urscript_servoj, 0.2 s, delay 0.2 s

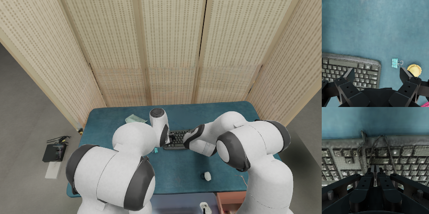R joints 19 23 -1 -142 38 188 110, 533 -159 55, 38 2 -93, -8 100 -1, 1. L joints 37 -3 -56 -148 -12 150 115, 437 97 152, 6 -8 -100, -19 98 -9, 85. Camera -76 73 1077, 66 4 -75, 3 -100 -3
servoj([0.3329, 0.4005, -0.0162, -2.4754, 0.6570, 3.2830, 1.9223]) # right
rq_move(251) # right
servoj([0.6434, -0.0553, -0.9761, -2.5761, -0.2116, 2.6158, 2.0074]) # left
rq_move(1) # left

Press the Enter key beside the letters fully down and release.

servoj([0.3079, 0.4188, 0.0109, -2.4479, 0.6549, 3.3105, 1.9424]) # right
rq_move(254) # right
rq_move(0) # left
